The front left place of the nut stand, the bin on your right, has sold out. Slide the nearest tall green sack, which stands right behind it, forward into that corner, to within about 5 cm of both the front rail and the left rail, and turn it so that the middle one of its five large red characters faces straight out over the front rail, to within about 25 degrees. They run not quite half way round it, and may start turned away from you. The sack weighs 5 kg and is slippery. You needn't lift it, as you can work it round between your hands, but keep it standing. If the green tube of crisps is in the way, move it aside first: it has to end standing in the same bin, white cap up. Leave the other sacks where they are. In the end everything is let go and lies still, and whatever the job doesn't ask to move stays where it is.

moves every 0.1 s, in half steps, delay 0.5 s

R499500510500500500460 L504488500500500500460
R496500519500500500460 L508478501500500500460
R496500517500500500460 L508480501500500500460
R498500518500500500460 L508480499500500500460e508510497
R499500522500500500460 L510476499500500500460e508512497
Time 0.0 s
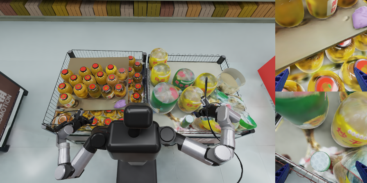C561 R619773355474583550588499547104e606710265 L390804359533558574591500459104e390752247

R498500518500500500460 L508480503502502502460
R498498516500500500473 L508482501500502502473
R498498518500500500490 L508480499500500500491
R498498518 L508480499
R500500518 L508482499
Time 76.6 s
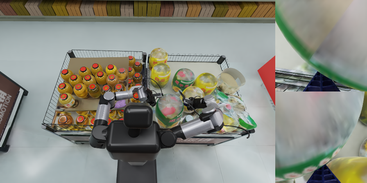C561 R602809382451580533527478594000e608708314 L544815388556582507513500401000e445745363

R471500475493498509500 L508496499
R471500473493498509500 L508496497
R471500475493498509500 L508496497e506488501
R471500475493498509500 L508496497e506488501
R471500475493498509500 L508498499
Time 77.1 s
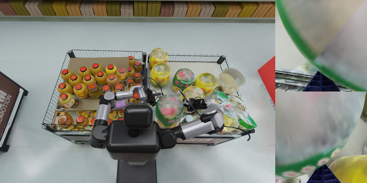C561 R602809380450581532530481594000e608708312 L544815388556582507513500401000e445745363

R471500475493496509500 L508498499
R471498473491496509500 L508498497
R471498473491498509500 L508498497
R471498475493498509500 L508498497
R471498477493498509500 L508498497
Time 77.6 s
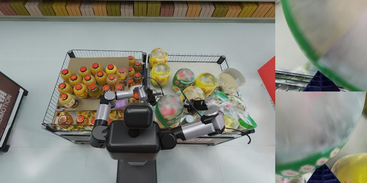C561 R602809377450581531533484593000e609708310 L544815389556582507513500401000e446743363

R471498475493498509500 L508498497
R471498475493498509500 L508498497
R471498475493498509500 L508498497
R473498477493498509500 L506498497
R473498477493498509500 L506498497
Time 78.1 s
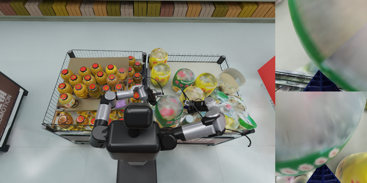C561 R601809374449581530535488593000e609708308 L545815390556582508513500401000e447743363

R473498477493498509500 L506498497
R473498477495498509500 L506498497
R473498475495498509500 L506498497
R473498477493498509500 L506500497
R473498477493498507500 L506500497
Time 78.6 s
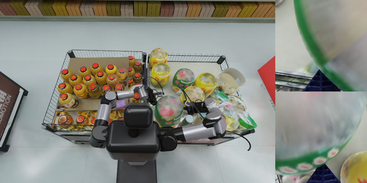C561 R601809371448580529537492592000e610709305 L546814390557582508513500401000e448743362

R473498479495498507500e509520471 L506500497
R474496485497498508500 L505500495e506490501
R474496485495498507500 L504500496e506488501
R476496483495498507500 L504500496
R476496483495498509500 L504500498
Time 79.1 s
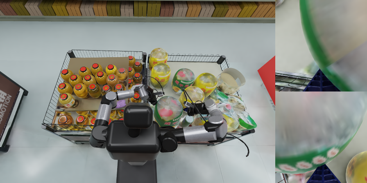C561 R600809368447580527540495592000e612712300 L546814391557582508513500401000e448743362

R476498487497498506500 L504500498
R479498488497496506500 L502500498
R481498490497496506500 L500502498
R483498490497496506500 L498502500
R485498490497496506500 L496502502
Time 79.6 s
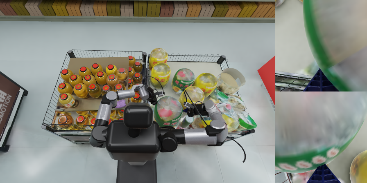C561 R599809366447580527541497591000e613715296 L547814391557582508513500401000e449742362

R487500491496498504500 L494504503
R489500491496498504500 L493504505
R491500493 L491504505
R493500493 L489504507
R495500493 L487506510
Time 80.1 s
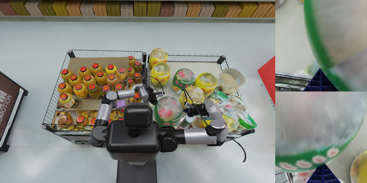C561 R599809366446580527541497591000e613715296 L547814391557582507512501401000e449742362

R495500495 L487506510
R495500495e496490515 L487506510
R495502495 L489504509
R496502496 L491504507
R496500496 L491504507
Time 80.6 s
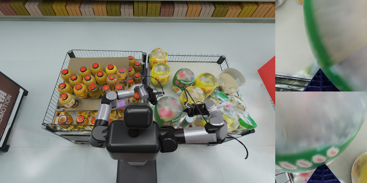C561 R599809365445579526541499591000e612713299 L547814391558581506511500401000e449742362

R496500496 L491506507
R496500496 L493506505
R496500498 L494504503
R496500498 L496502502
R496500498
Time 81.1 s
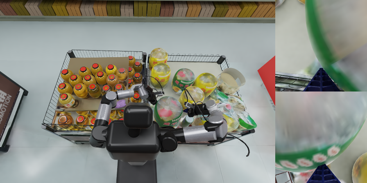C561 R599809365444579525540499592000e612711301 L546814391558581506512500401000e448742362

R496500498
R496500498
R496500498
R496500498
R502500498 L490500503
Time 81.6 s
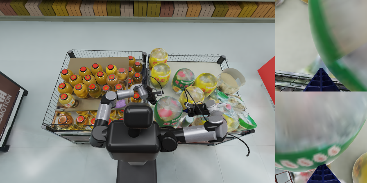C561 R599809365444579525540499592000e612711301 L545815392557582507512500401000e448743363

R508500497 L483500506
R514500498 L481500494
R518502502 L484500480
R519504508 L487500475
R515506510 L487500475
R512506513 L487500473
R508506515 L487500473
R506506515 L489500473
R508506515 L489500473
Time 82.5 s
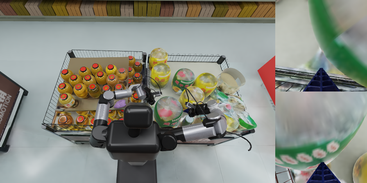C561 R601809365443578525540500592000e610709305 L541815391557582507513500401000e443742363

R508506515 L491500471
R506506517 L491500471
R506504517 L493500471
R506504515 L491500473
R506506515 L493500471
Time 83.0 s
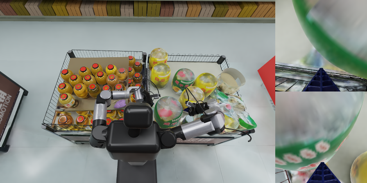C561 R601810367443578524540500592000e609709311 L537816386557582507513500401000e438741364

R504506518 L495500470
R504506518 L496498468
R502506516 L497498470
R502506516 L499500470
R502504518 L499502470
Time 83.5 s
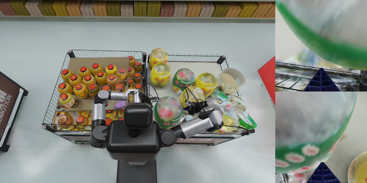C561 R602812371443578524540500592000e607710316 L534816378557582507513500401000e434740364

R502504518 L498502468
R502504516 L499500470
R502506516 L500500470
R502506516 L502500470
R500504516 L502502468
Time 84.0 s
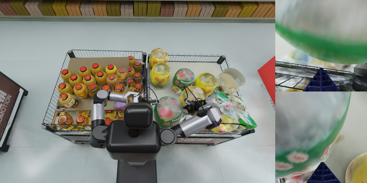C561 R601813375443579524540501592000e606712320 L533816371557582507513500401000e432740364

R500504516 L504500467
R498506518 L506500467
R500506516 L508500467
R498504516 L506500469
R498504514 L507502471
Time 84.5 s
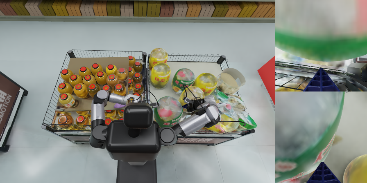C561 R601814378443579524540501592000e605713324 L533816364557582508513500401000e432741364

R499502510 L506500479
R501502506 L506500481
R499502506 L506500481
R499502506 L506500479
R500502504 L506500481
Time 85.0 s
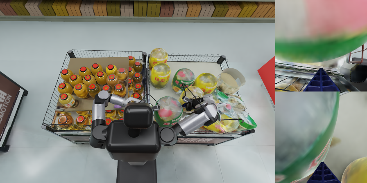C561 R599815380443579524540501592000e604714326 L534816358557582507513500401000e433742364

R500502502 L508500481
R500502500 L508500481
L504500485
R502500502 L505500487
R502500502 L507500489
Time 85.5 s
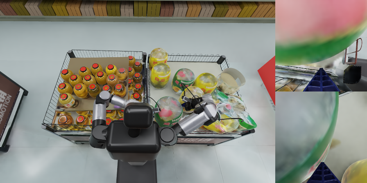C561 R598816382443578524540500592000e604714327 L536817353557582507513500401000e436743364

R502502500 L509500489
L507500491
R502502500 L507498493
L504498496
R500500498 L506498497
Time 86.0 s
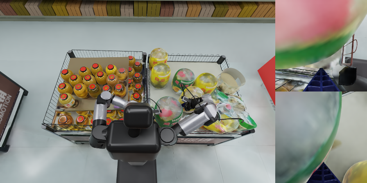C561 R597816381443578524540501592000e604714326 L537817350557582507513500401000e437744363

L506498501
R500502498 L508498501
R498502496 L508496501
R498502496 L510496499
R496502496 L508496501
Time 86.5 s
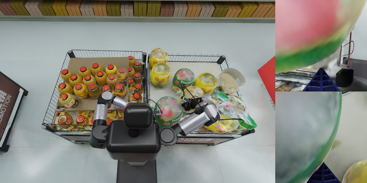C561 R597816381443579525540500592000e604713326 L538817348557582507512500401000e439744363

R495502495 L508496501
R495502495 L508496501
R493502495 L508496501
R493502493 L508496501
R491502493 L510496501
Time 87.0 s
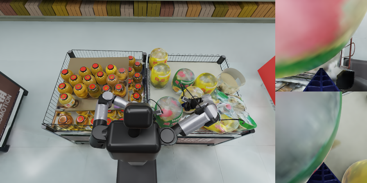C561 R597816381444579525540499591000e604713325 L540817349557582507512500401000e440744363

R491502493 L508496499
R491502493 L508494501
R491502493 L508494501
R491502493 L508494501
R491502493 L508494501
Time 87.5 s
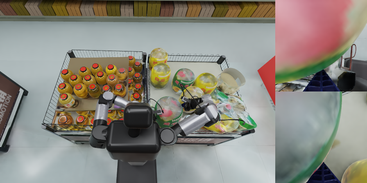C561 R597816381444579526541499591000e604712325 L541817350556582507513500401000e441744363

R491502493 L508494501
R491502493 L508494501
R491502493 L508494501
R491502493 L508494501
R491502493 L508494501
R491502493 L508494501
R491502493 L508494501
R491502493 L508494501
R491502493 L508494501
R480502488 L511492507
R468502484 L514490514
R470502483 L514490514
R472502481497494506500 L512488517
R473504479495494507500 L511488521
R475504477495496507500 L507488527
R477504475495496507500 L506488532
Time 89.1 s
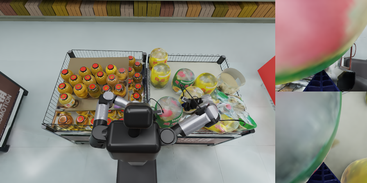C561 R597816381446580527542497591000e605712324 L541817350555583506512499401000e442744363

R479504472495494507500 L507488529
R478504470493494507500 L509488525
R480504468493494507500 L507488527
R480504466493494507500 L507486527
R480504466493494505500 L509486525
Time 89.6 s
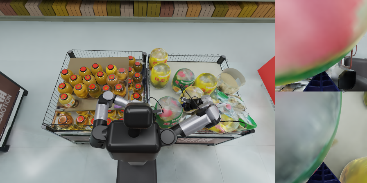C561 R597816381447580529543496590000e605711322 L540817351555583505511499401000e441744363

R480506466493494505500 L509486523
R480506468495494505500 L509486523
R480506466495494507500 L509486525
R480506466493494507500 L511486523
R480506466493494505500 L511486525
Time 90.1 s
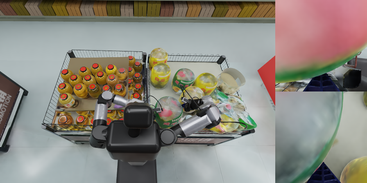C561 R597815380447580529543496590000e606710321 L539818354555583505512499401000e440743363

R480506464493494505500 L511484525
R478506466493494507500 L511484525504500496500
R500500500500500500500 L500500500500500500500
R500500500 L500500500
R495502509
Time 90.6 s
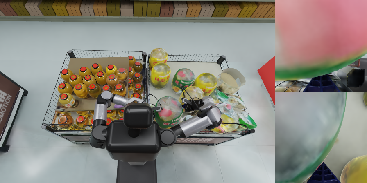C561 R598815379447580529542495590000e606710319 L538818356555583505512499401000e439743363

R495502507
R495500505e497502510
R496500502
hold
hold
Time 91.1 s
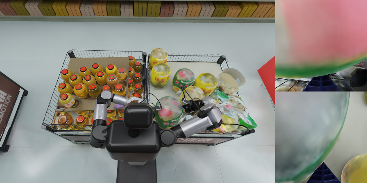C561 R599815378447580529543495590000e606710319 L538817358555583506512499401000e438742364

hold
R500500504 L494498497
R505500507 L485498496
R509498507 L481502494
R509500511498498500500 L485502490
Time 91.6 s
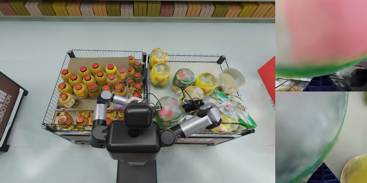C561 R598815378447580529543495590000e606710320 L538817358555583506512499401000e438742364

R508500513 L488502485
R506502513500498500500 L490504485
R505502509 L493504489
R503502508500500500500 L495504489
R501500508498500502500 L497502490
R501500508 L499504488502502500500
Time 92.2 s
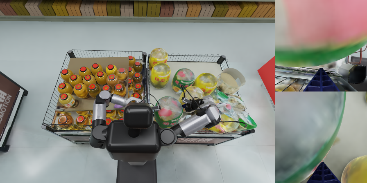C561 R599815379446579527541497591000e605711322 L536817357556583506512499401000e435742364

R503500508 L501504488
R501500508500500500500 L499504488
R501500508 L499502490
R503500508 L499502492
R503500506 L499502492
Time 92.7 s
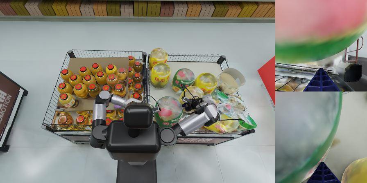C561 R598816380444579525540499592000e604713325 L535817354556583506512499401000e435742364

R500500504 L499502494
R500500504500500500500 L499502492
R502500504 L499502492
R502500504 L499502492
R500500504 L501502492
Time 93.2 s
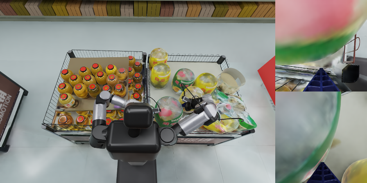C561 R598816381443579524540500592000e604714327 L536817352556582506511500401000e436743364

R500500504 L501502492
R502500504 L499502492
R504500504 L499502492
R504500504 L499502494
R504500504
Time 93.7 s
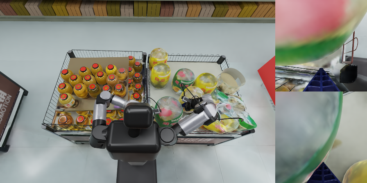C561 R597816381443578524539501592000e604714327 L536817351556582506511500401000e436743363

R504500504
R504500502
hold
R500500500 L504500498
R498500496 L508500497500500498500
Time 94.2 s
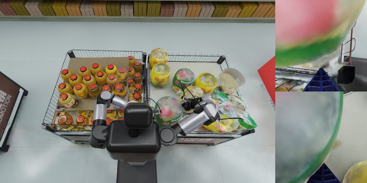C561 R597816381443578524540501592000e604714327 L537816349556582506511500401000e437744363

R495500495 L510500499
R496500496 L508500497
R496500496 L508498497
R493500495 L508498499
R493500495 L508498501
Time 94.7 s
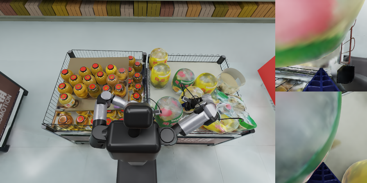C561 R597816381443579524540500592000e604714327 L537817349556583506511500401000e438744363

R493500493 L506498499
R491500493 L506500499502498500500
R491502491 L506500499
R491502491 L506500497
R489502489 L504500500
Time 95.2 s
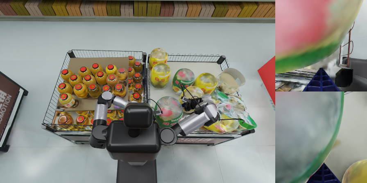C561 R597816381444579525540499592000e604713325 L539817348557582506511499401000e439744363

R489502489 L506500499
R486502487 L506498499
R486502486 L506498499
R486502486 L506498501
R484502486 L504500502
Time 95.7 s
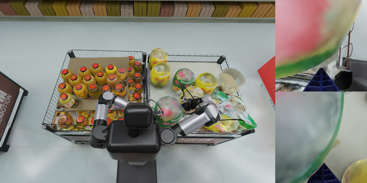C561 R597816381444579526541499591000e604712325 L540817347557582507512500401000e441745363

R484502488496496502500
R484502488496496502500
R484502488496496502500
R484502488496496504500
R484504488496496504500
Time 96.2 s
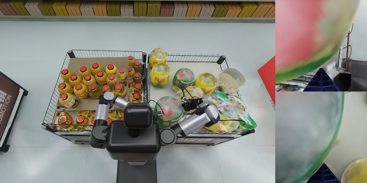C561 R597816381445579527541498591000e604712324 L542817347557582507512500401000e443745363

R484504488496496504500
R484502488
R484502488
R484502488
R484502488
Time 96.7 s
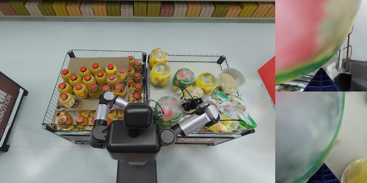C561 R597816381446580526541498591000e604711324 L542817347557582507512500401000e443745363

R484502488
R484502488
R480502488 L507496507
R477502489 L512492515
R478504486 L510494517
R480504482496498504500 L506494517
R484504480496496504500 L503494524
R485504476496496504500 L501494528
R485504474495496505500 L501494530504496496500
R485504476495496505500 L501494530504496496500
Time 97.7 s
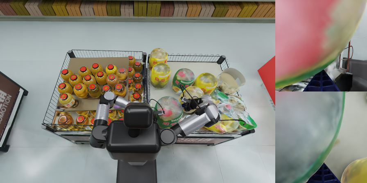C561 R597816381446580526541498591000e604711324 L542816348556583506511500401000e443744363

R485504476495496505500 L502492532504496498500
R485504474495496505500 L500492532504496498500
R485504474495494505500 L502492532506496497500
R485504476495494505500 L502492532506496497500
R485504474495496505500 L504492532
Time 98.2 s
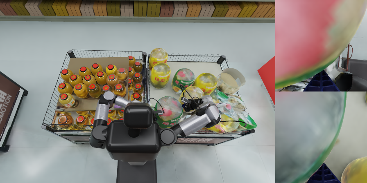C561 R597816380446580527541497591000e605711323 L542817348556583504510498401000e443744363

R485504474495496505500 L504492532
R485504474496496504500 L504492532
R483504474496496504500 L504492532
R483504474495496505500 L504490534
R483504476495494507500 L504490532
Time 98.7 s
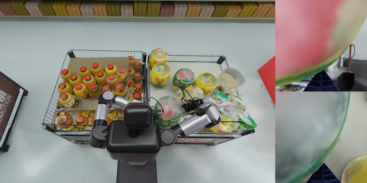C561 R598816379446580527541497591000e605711322 L541816350556582505511498401000e441744363

R483504474495494507500 L504490534
R481504474495496505500 L506490532
R481502474495496505500 L506490532
R481502476495496507500 L508490531
R481502476495496507500 L508488531
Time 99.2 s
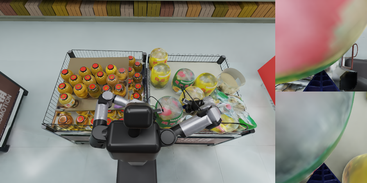C561 R599816377447580528542496591000e606710320 L541817352556583505511498401000e441744363

R479502474495494507500 L508488531
R479502474495494505500 L508488531
R479502474495494507500 L509488529
R477502477497496506500 L509488529
R477502477497496506500 L509488529
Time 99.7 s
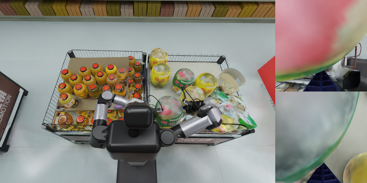C561 R600816375447580527542497591000e606710319 L540817354556583505511498401000e440743363

R477500477495496507500 L509486529
R500500500500500500500 L500500500500500500500
R500500500 L500500500
L503500490
L501500490
